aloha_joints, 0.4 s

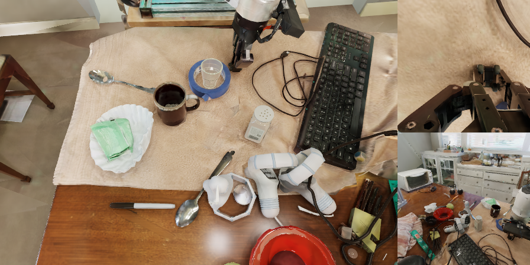R joints -23 9 24 -162 -49 166 135, 337 46 26, 1 -10 -100, 100 6 0, 25. Camera 816 -60 556, -46 0 -89, 1 100 0
[-0.410, 0.155, 0.421, -2.824, -0.856, 2.901, 2.363, 0.28]

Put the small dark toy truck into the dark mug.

[-0.436, -0.075, 0.586, -2.899, -0.250, 2.827, 1.911, 0.00]
